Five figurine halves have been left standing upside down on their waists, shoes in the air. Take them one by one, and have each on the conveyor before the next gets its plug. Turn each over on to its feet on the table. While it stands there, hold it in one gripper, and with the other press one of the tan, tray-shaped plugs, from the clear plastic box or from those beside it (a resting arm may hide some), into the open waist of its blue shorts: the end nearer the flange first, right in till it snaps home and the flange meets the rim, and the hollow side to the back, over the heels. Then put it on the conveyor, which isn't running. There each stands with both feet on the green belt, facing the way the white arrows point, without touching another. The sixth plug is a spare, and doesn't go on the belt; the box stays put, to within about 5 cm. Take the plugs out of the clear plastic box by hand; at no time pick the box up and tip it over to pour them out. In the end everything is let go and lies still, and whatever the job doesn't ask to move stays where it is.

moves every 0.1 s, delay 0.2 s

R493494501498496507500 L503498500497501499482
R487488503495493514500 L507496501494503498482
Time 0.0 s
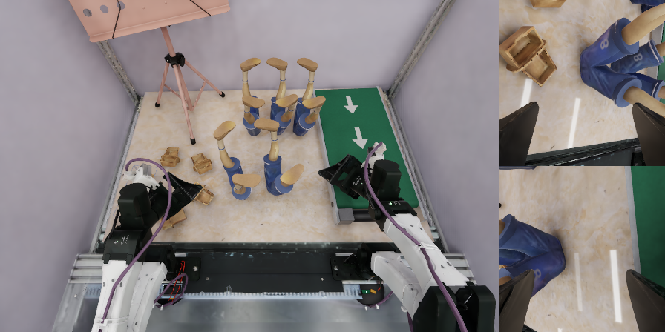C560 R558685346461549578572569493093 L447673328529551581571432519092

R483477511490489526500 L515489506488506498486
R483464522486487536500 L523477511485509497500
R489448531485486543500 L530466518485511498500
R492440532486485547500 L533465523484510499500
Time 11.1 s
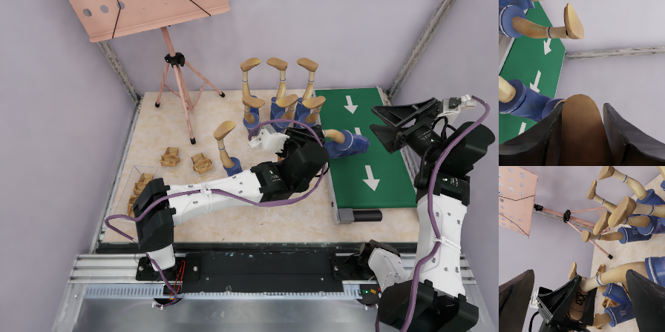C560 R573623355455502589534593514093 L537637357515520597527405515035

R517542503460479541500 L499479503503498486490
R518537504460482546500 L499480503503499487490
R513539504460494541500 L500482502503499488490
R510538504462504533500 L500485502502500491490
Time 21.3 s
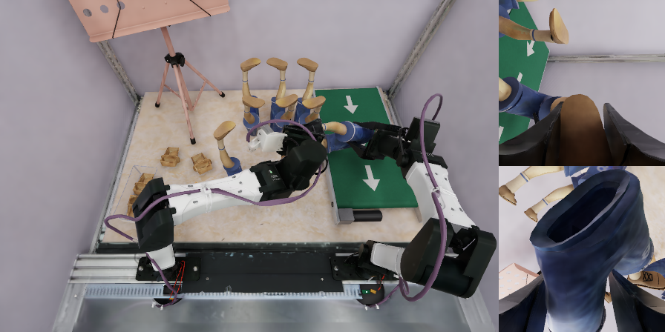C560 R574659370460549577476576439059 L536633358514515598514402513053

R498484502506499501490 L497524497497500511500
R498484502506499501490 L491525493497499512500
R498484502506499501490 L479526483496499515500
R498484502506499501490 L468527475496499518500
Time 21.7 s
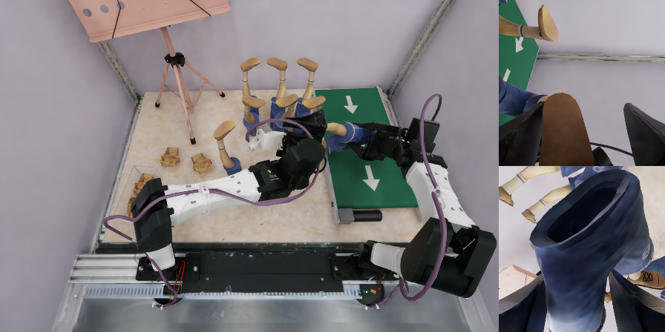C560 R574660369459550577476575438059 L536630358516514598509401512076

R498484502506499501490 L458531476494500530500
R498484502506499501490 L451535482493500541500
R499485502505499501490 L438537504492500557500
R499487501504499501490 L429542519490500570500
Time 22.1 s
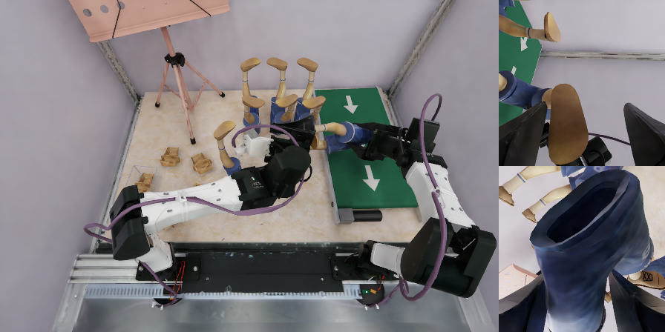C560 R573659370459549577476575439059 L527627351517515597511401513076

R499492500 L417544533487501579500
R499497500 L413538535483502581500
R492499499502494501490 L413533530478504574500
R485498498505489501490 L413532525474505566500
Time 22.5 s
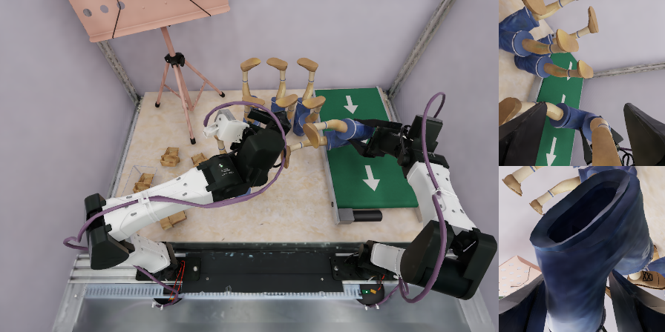C560 R573655370458545579476578442059 L509626355507522597543411517076

R473495496510478502490 L413544521467503555500
R462494494514469502490 L414553518462501545500
R451496487519459501490 L419566514456501537500
R444495480524453501490 L425578512451501531500
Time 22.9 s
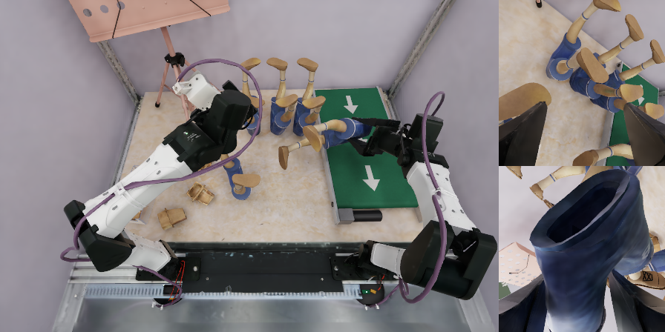C560 R569652370449539577479581445059 L479625368487536593579448531076

R443492470531452498490 L432592508445505527500
R445489464536452497490 L435596504442508523500
R452488463542458495490 L439597497440513518500
R459489466545463493490 L442595492439517513500
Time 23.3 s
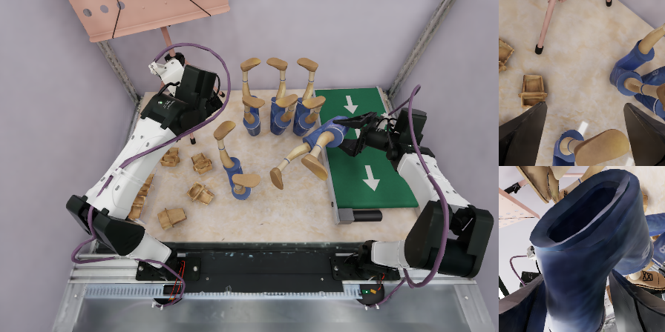C560 R553650365421523556498592460059 L455636377472560575584476549076

R467492475546473492490 L446594488440523506500
R472495483546480491490 L449592486441528501500
R477496493545487491490 L453588487446535495500
R480496500544492491490 L457583489451540491500
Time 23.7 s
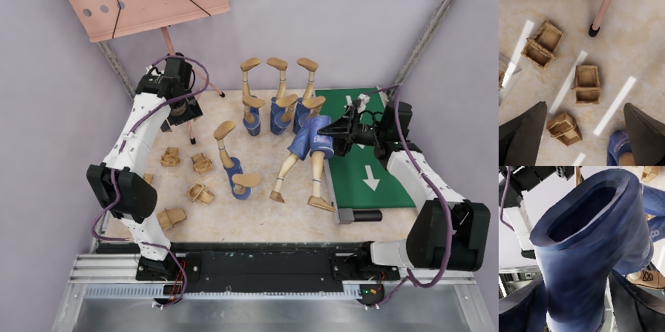C560 R540643355405509531511599505059 L436659382471585544588505548076

R481496506544497491490 L463574492460541488500
R481497510544500492490 L468566494468540487500
R479500515546504491490 L478551491475532489500
R477502521548508491490 L485540488480525491500
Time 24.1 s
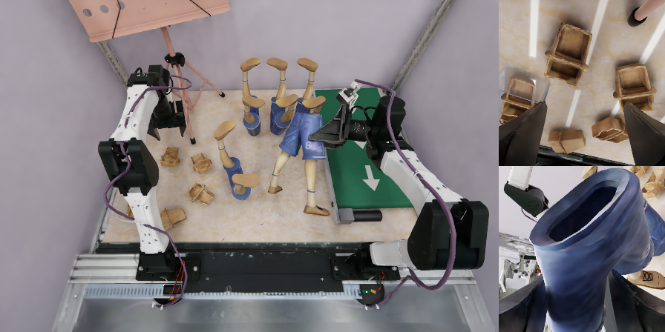C560 R533640353402504521514587547059 L420679387486597519597510521076

R471508524549510491490 L494528484483518494500
R466513526549512491490 L499521482485513496500
R465524524542512492490 L501519480485509497500
R466536522534512493490 L500519480485507498500
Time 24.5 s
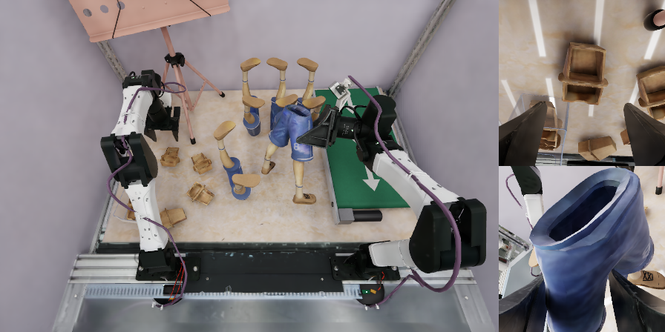C560 R525638354402500519515557580059 L415686390494599514600506502076

R475546521522512493490 L500520479485506498500
R482549520513511494490 L500520480485505498500
R492544519506511494490 L500520480486505498500
R498538517502511495490 L500519480486505498500
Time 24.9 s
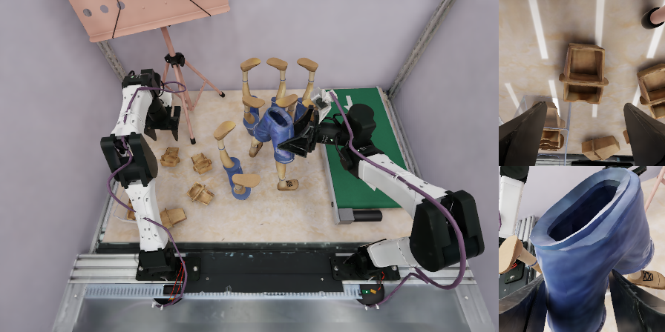C560 R513643354402498517516528595059 L415686390495599515600505499076

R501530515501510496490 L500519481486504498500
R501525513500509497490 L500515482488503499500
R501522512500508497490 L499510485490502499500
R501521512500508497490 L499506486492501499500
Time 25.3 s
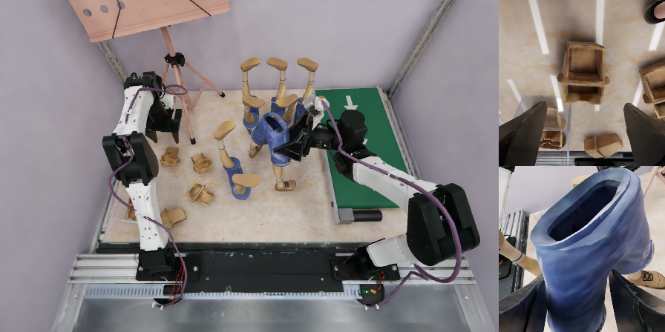C560 R512648355402499519519526595059 L415688389496599511600504496076

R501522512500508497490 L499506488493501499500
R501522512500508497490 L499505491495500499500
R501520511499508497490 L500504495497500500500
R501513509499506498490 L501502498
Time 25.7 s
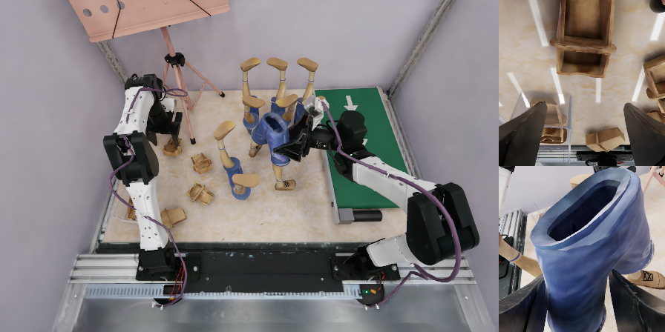C560 R512649356402500521520524595059 L415690386497600505600504495076

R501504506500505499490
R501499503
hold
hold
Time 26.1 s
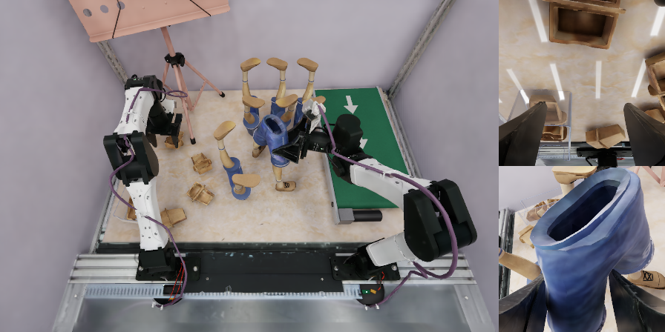C560 R512654358403502526526525593059 L415690385497600503600503495076

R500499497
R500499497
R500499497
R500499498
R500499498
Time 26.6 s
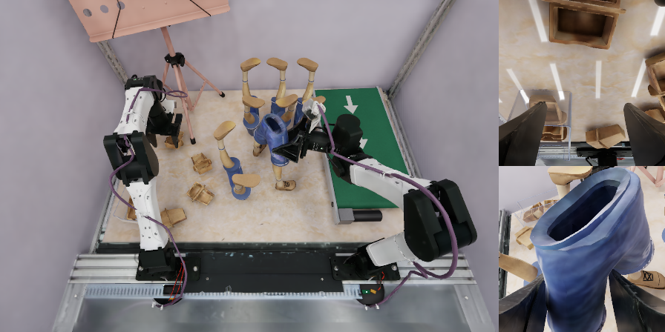C560 R512654359404502528528524593059 L415690385497600503600503495076

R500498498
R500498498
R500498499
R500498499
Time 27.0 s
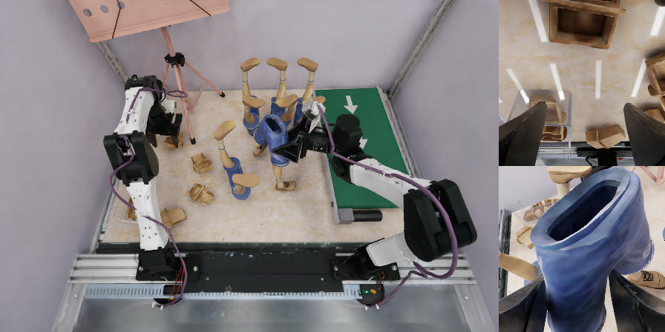C560 R512654359404503528528525593059 L415690385497600503600503495076

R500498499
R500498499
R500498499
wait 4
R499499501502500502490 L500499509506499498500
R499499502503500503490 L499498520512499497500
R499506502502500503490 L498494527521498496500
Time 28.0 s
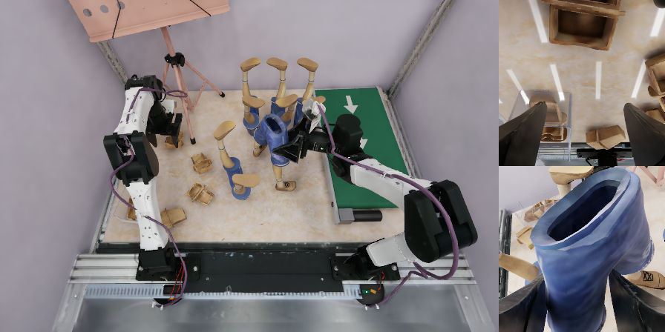C560 R512654358404502528527525593059 L415691386497600503600503495076

R499514503501501503490 L497485532528496494500
R499522503499501502490 L495474532535498494500
R499529504497501500490 L493461537541499494500
R499525505497501499490 L495458539545505496500
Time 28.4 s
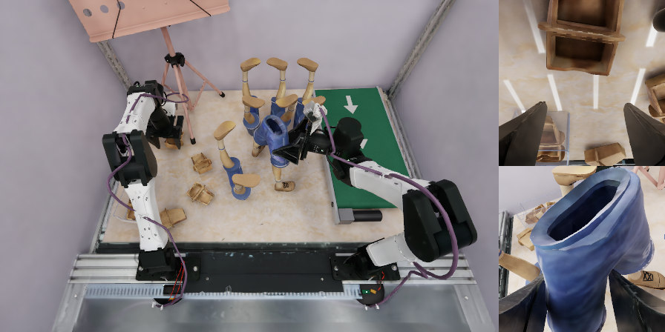C560 R512654357404500528527524593059 L415696388499600509600501495076

R499519505 L498460540545510498500
R499511505 L501472535540515501500
R499507505 L503480531536517503500
R499506506 L503490525529515503500
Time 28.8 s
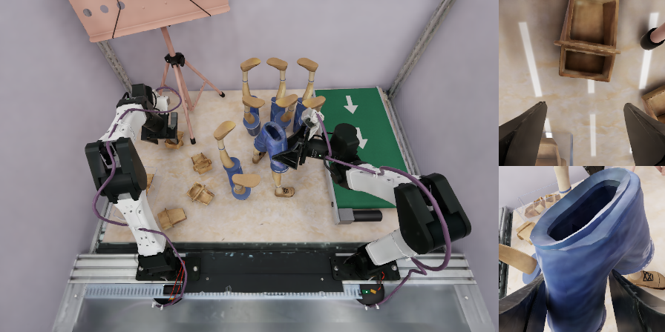C560 R512661357404502527527528592059 L413692391504593538600498496076

R499506506 L503496520523512502500
R499506506 L501497522518508502500
R499507505 L500498523515506502500
R500506505 L500500522512504501500
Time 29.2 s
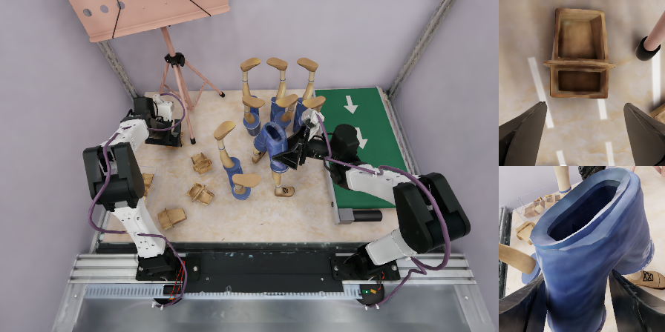C560 R512661357404501527527527593059 L415698393509584554599500484076

R500505504 L501508518509504500500
R500505503 L502513511505503500500
R501505503 L503514507503503499500
R501505502 L503506507503503500500
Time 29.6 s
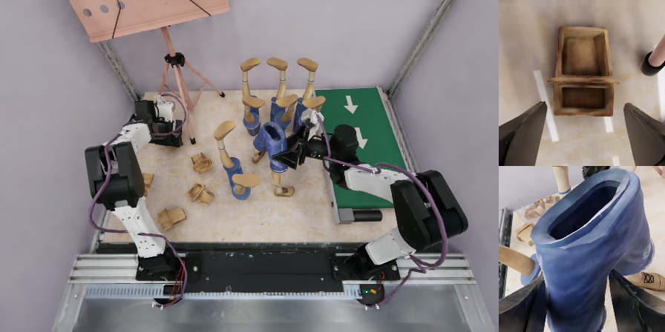C560 R512662357404500527526527593058 L415701397509580560598502482076

R501505502 L502498509505503500500
R501505502 L502494509505503500500
R501505502 L502494508505503500500
R501505502 L502494507504503500500
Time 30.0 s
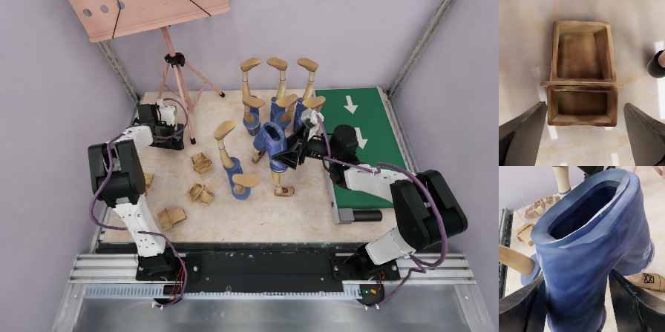C560 R512662357404500527526527593058 L415705396509581558598502482076

R501505502 L502494507504503500500
R501505502 L502495506504503500500
R501504502 L502496505503502500500
R501505502 L501497504
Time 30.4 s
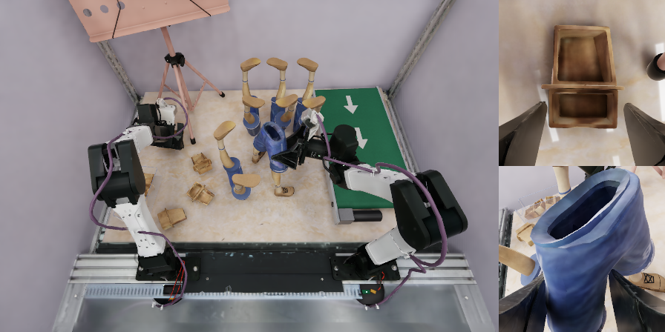C560 R512662357404500527526527593058 L415704397510580560598502481076

R501505502 L501498501
R501505502
R501504502
R501504502
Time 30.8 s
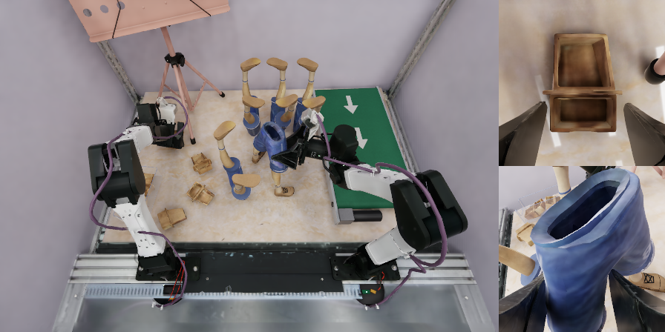C560 R512662357404500527526527593058 L416704398511578561598502480076

R500502501 L499499499500500500460
R500500500500500500490 L499499499500500500460
L500499500500500500460
L500499500500500500460
L500499500500500500460
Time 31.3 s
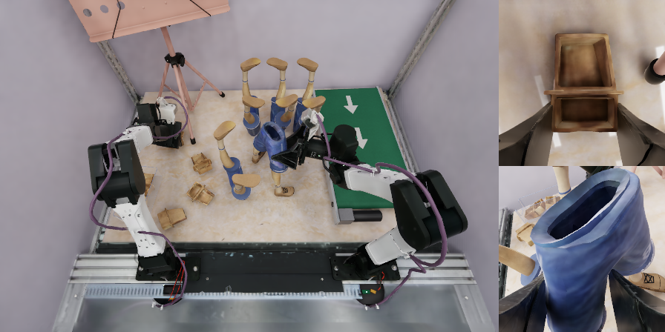C560 R512662357404500527526527593058 L416704398511578561598502480056

L500499499500500500460
L501497495497500499490
L501494490495499499490
L498483489494494500490
L496472488494488500490
L494466484494476501490
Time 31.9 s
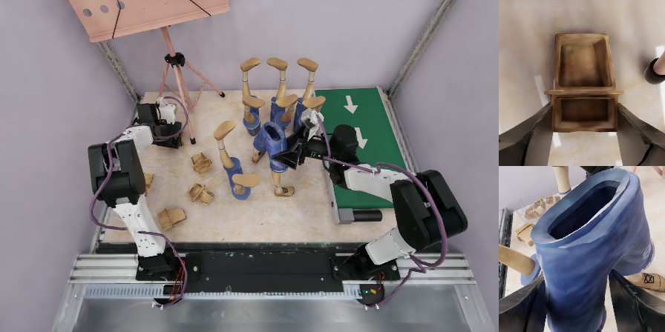C560 R512662357404500527526527593058 L416704398511579561598502480056

L491461484496465502490
L492461483498456502490
L493465481499449502490
L494473477502441502490
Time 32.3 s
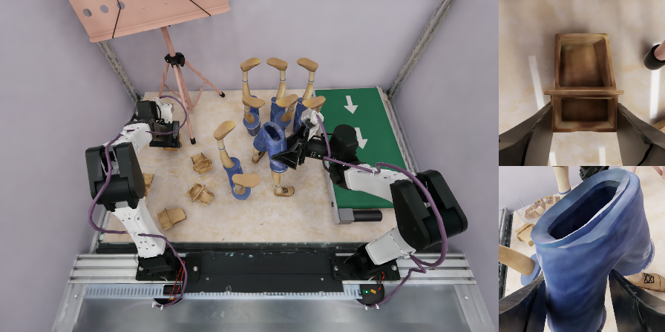C560 R512662357404500527526527593058 L415699393501583555600501497056

L494480474504435503490
L498488478508438503490
L500496480511443504490
L498506484509457505490
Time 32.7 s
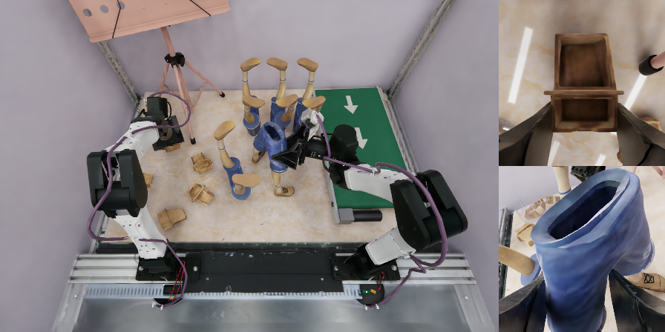C560 R512662357404500527526527593058 L418694388476584549591502542056

L496511487507469505490
L491510490504479505490
L489511491502486505490
L488506495502490506490
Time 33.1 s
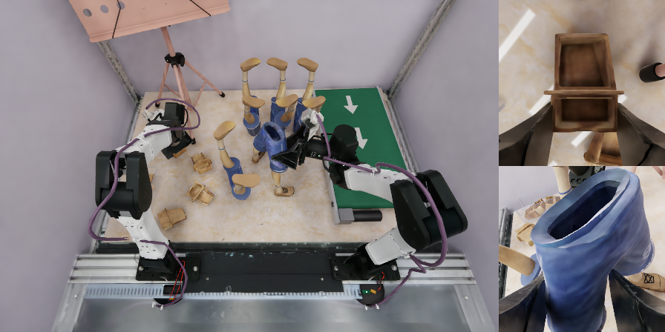C560 R512662357404500527526527593058 L422696384460581542572500569056

L489503498501492506490
L489500500501493506490
L490499501502494505490
L491499501501495505490
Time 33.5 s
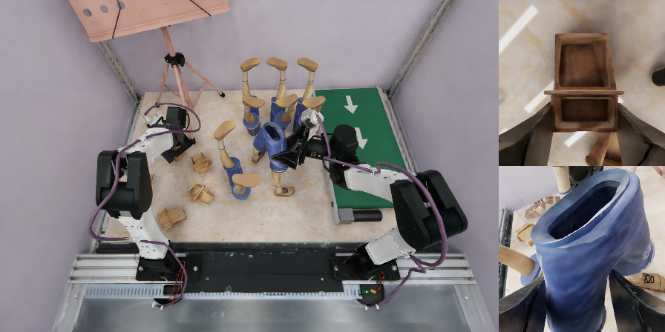C560 R512662357404500527526527593058 L421699381457581539567500574056

L491499501501495505490
L492499500501496505490
L493500500500497504490
L496499501500498503490
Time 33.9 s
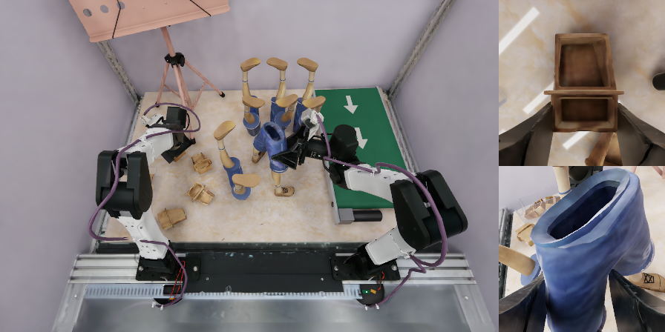C560 R512662357404500527526527593058 L420699381454580539565500576056

L498499501
hold
L501498501
L502497501
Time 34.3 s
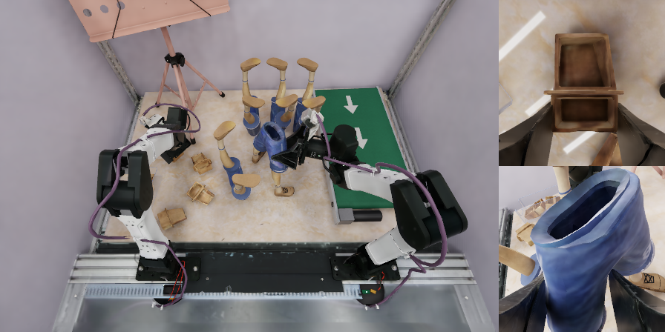C560 R512662357404500527526527593058 L418700381451579537563503578056

L502497501
L501497501
L501498501
L500498501
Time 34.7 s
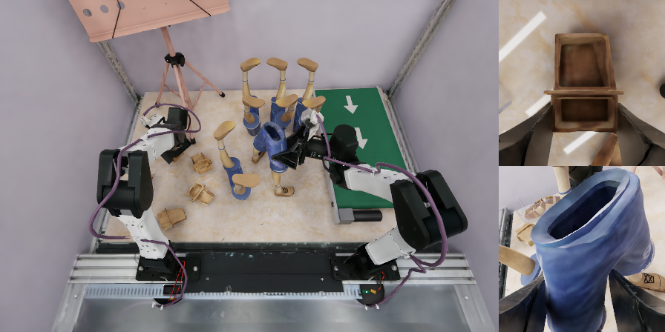C560 R512662357404500527526527593058 L419700381451579537563503578056

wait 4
L501501501
L501503502500500498490
L500506504
L500510504
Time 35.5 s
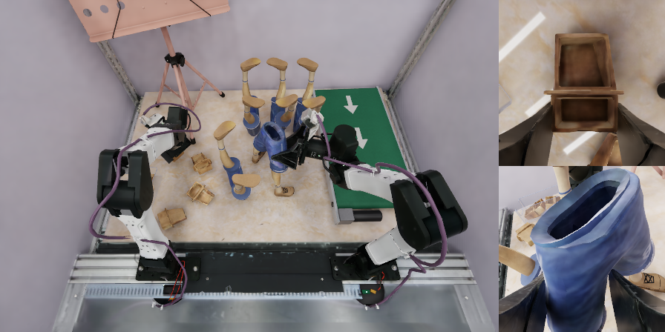C560 R512662357404500527526527593058 L419699381451578538563502578056

L501514503
L502516503
L502514502
L502514500500501498490
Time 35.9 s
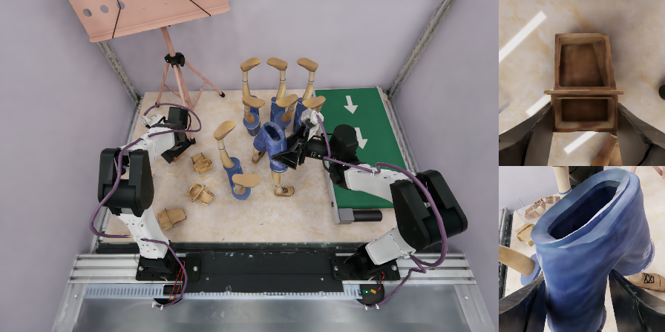C560 R512662357404500527526527593058 L419700382451579537563503578056

L502514498
L502514496498501498490
L502514495498501498490
L502514495498501498490
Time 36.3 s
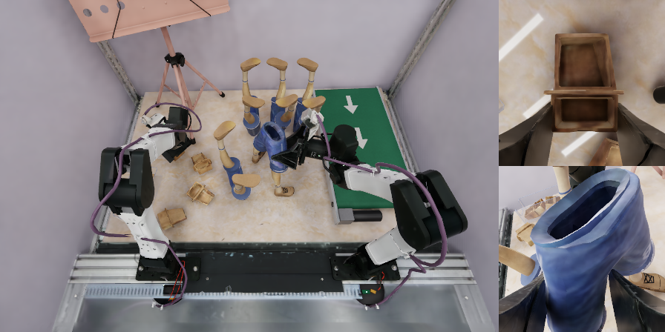C560 R512662357404500527526527593058 L419701383451578539563501578056

L501512495498501498490
L501509497
L500503500
hold
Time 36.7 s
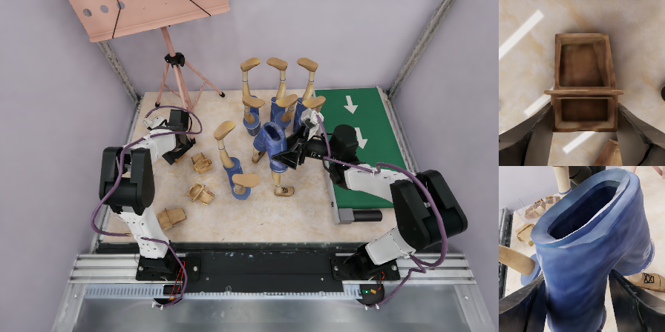C560 R512662357404500527526527593058 L419703382452579538563502577056

L499501499
L499501498
L499501498
L499501498
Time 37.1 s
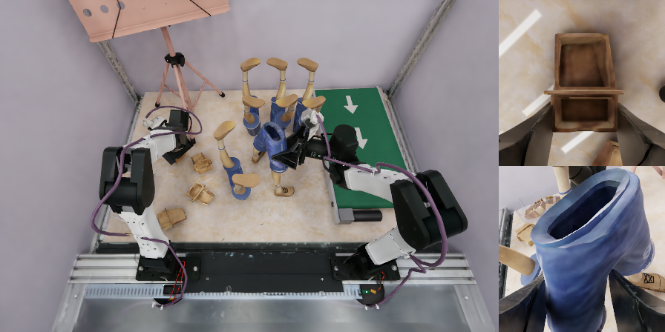C560 R512662357404500527526527593058 L420704382453579538564501577056

L499501498
L499501498
L499501498
L499501498
L499501498
L500501498
L500501498
L500501498
L500501498
L500501498
L500501498
L500501498
L500501498
L500500499499500500525
L500500501500500500525
L500500501500500500523
L500498503
L502495497498501499500
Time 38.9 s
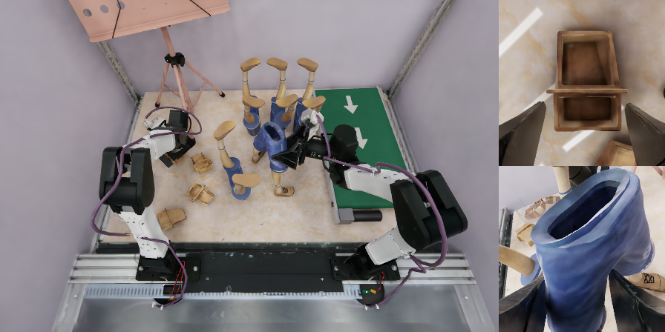C560 R512662357404500527526527593058 L419704382453580537564502577078

L503492489494501498500
L505488486488502492500
L506481487484503486500
L503477500482502479500
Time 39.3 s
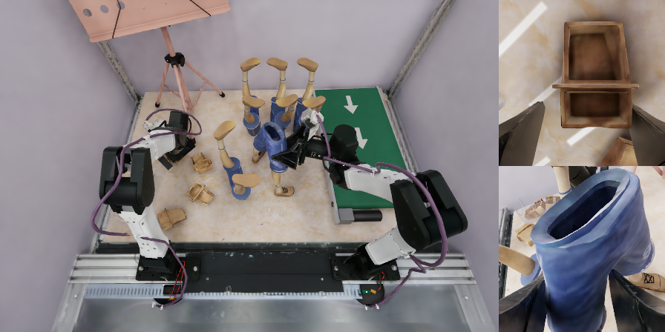C560 R512662357404500527526527593058 L420706378454583532564506577080

L500480506480501475500
L499489506478500473500
L500494501476500473500
L500495505481501476500
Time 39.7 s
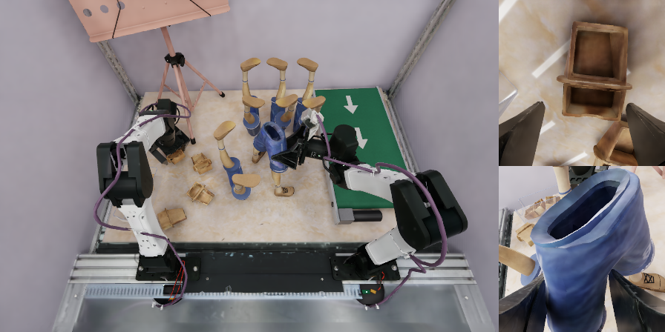C560 R512662357404500527526527593058 L418701379467592521564506576080

L500493512486502478500
L499498518494502484500
L497503523500501489500
L501510513501501494500
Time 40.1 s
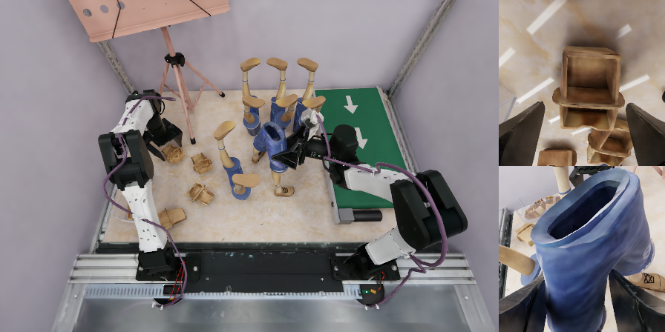C560 R512662357404500527526527593058 L414702385491600501564505577080

L504513507501502496500
L505511502500502497500
L505510500500501498500
L504507501
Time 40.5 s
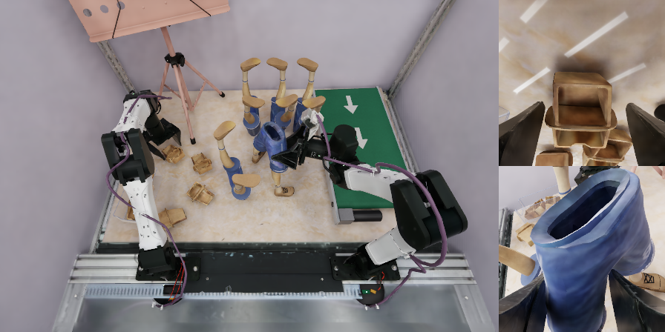C560 R512662357404500527526527593058 L412707388497600498564504577080

L503504503
L502500506
L502499507
L502499506
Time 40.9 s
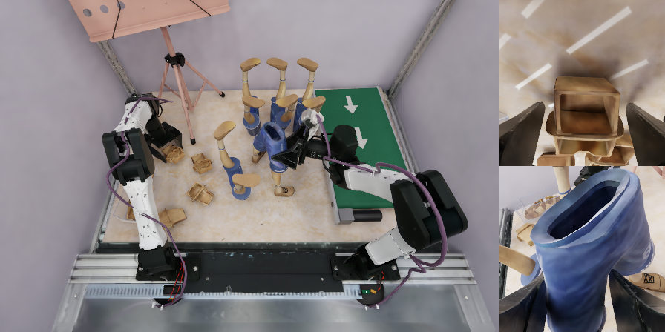C560 R512662357404500527526527593058 L413709386498600496564505577080

L502499505
L502499504
L501499503
L501498502
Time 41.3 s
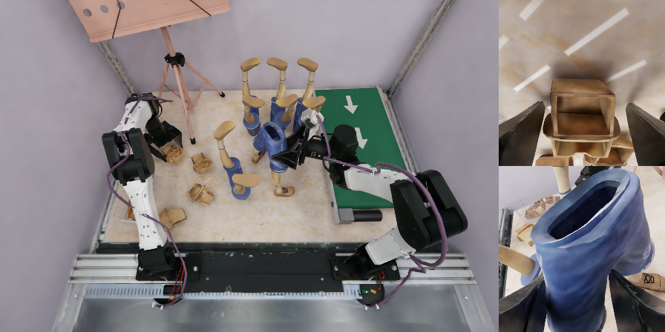C560 R512662357404500527526527593058 L413709387498600497564503577080

L501498501
L501498501
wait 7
L500499501500500500460
L500499500500500500460
L500500499499500500460
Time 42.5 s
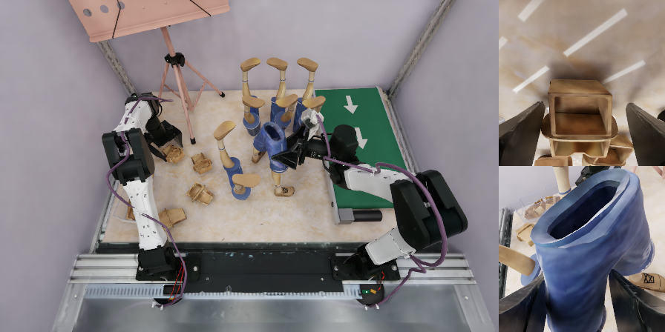C560 R512662357404500527526527593058 L413709388498600498564502577074

L500501498499500500460
L500501498499500500460
L500501499499500500460
L501495495497500500490
